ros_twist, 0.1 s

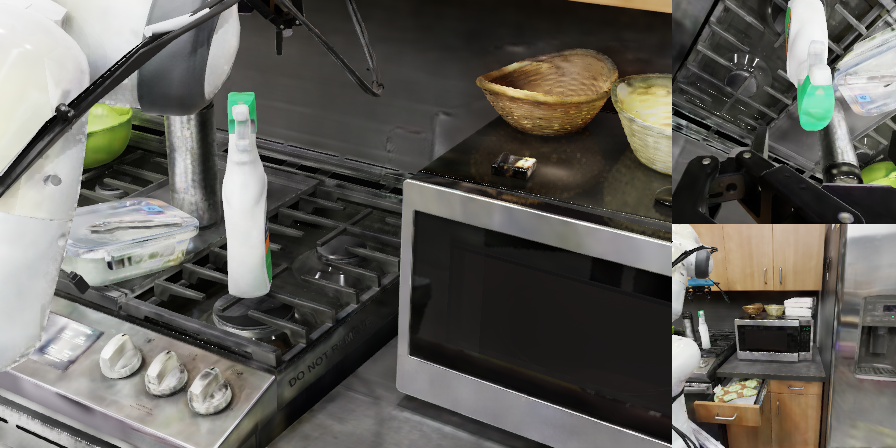R 509 575 434, 17 34 -93, -89 46 1, 89. Camera -33 -549 768, 47 78 -41, 86 -52 0

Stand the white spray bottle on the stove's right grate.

finished: true
